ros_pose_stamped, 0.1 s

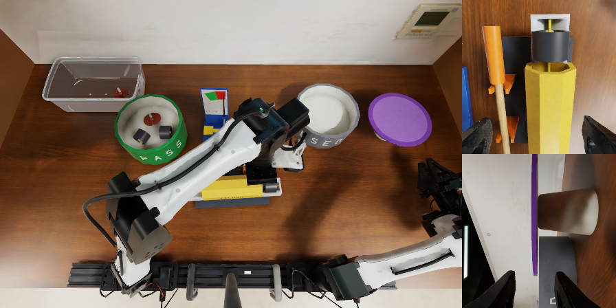R 310 -580 86, 96 26 0, 0 1 -100, 30. L 254 -67 187, 3 -7 -100, -100 -6 -3, 64. Camera 43 1 785, 39 1 -92, 1 -100 0
right_pose: {position: {x: 0.3096, y: -0.5804, z: 0.0858}, orientation: {x: -0.560, y: 0.431, z: -0.427, w: 0.565}}
right_gripper: {position: 0.0302}
left_pose: {position: {x: 0.2544, y: -0.0667, z: 0.1872}, orientation: {x: 0.728, y: -0.684, z: 0.035, w: 0.015}}
left_gripper: {position: 0.0642}

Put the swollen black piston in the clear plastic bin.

right_pose: {position: {x: 0.3097, y: -0.5805, z: 0.0860}, orientation: {x: -0.560, y: 0.431, z: -0.427, w: 0.564}}
right_gripper: {position: 0.0305}
left_pose: {position: {x: 0.2309, y: -0.0671, z: 0.1703}, orientation: {x: 0.733, y: -0.677, z: 0.051, w: 0.034}}
left_gripper: {position: 0.0636}
